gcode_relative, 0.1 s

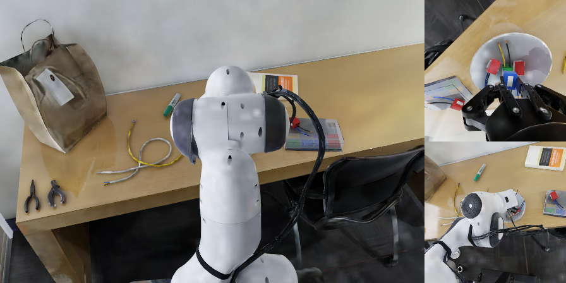R 645 -105 85, 30 -17 -94, 48 88 0, 31. Camera -342 69 1101, 68 -6 -73, -10 -100 -1

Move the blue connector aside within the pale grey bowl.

G91 G1 X0.1 Y-0.1 Z4.5 A0.0 B0.0 C0.0 S0.0
